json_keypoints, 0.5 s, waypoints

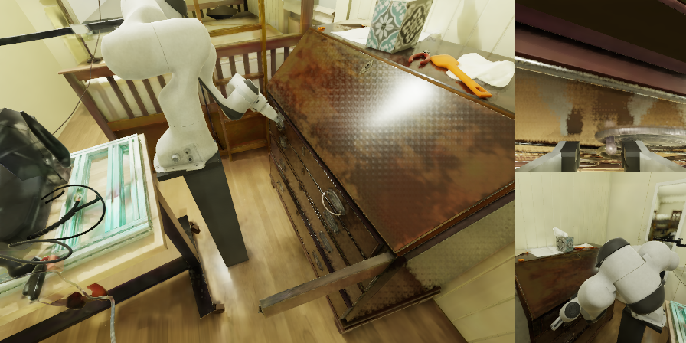R 391 261 184, 61 -29 -74, -3 -94 34, 31. Camera 64 -644 772, 15 70 -70, 95 -30 -9
{"arm": {"points": [317.4, 295.1, 272.7, 391.5, 284.3, 175.6, 390.1, 236.7, 193.0]}}

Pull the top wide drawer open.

{"arm": {"points": [318.3, 295.0, 273.5, 392.5, 279.0, 178.5, 391.3, 241.8, 192.1]}}
